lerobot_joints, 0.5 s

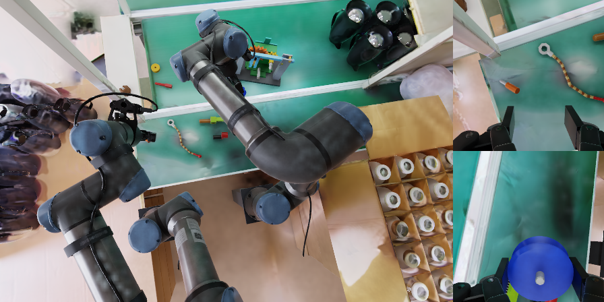R joints -66 -111 -87 -107 82 100, 484 -201 171, -46 -36 -81, -83 -16 54, 61. L joints -68 -56 -127 -74 80 38, 349 184 257, 25 -8 -96, -31 -95 0, 52. Camera 140 -14 994, 13 -11 -99, -18 -98 8
{"right_j1.pos": -65.5, "right_j2.pos": -110.8, "right_j3.pos": -86.9, "right_j4.pos": -107.3, "right_j5.pos": 82.2, "right_j6.pos": 100.4, "right_grip.pos": 69, "left_j1.pos": -68.0, "left_j2.pos": -56.2, "left_j3.pos": -127.3, "left_j4.pos": -74.4, "left_j5.pos": 80.3, "left_j6.pos": 38.0, "left_grip.pos": 59}

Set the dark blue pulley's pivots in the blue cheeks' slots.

{"right_j1.pos": -64.6, "right_j2.pos": -111.1, "right_j3.pos": -87.3, "right_j4.pos": -107.9, "right_j5.pos": 82.3, "right_j6.pos": 101.7, "right_grip.pos": 24, "left_j1.pos": -69.2, "left_j2.pos": -56.1, "left_j3.pos": -128.0, "left_j4.pos": -72.7, "left_j5.pos": 80.4, "left_j6.pos": 35.8, "left_grip.pos": 59}
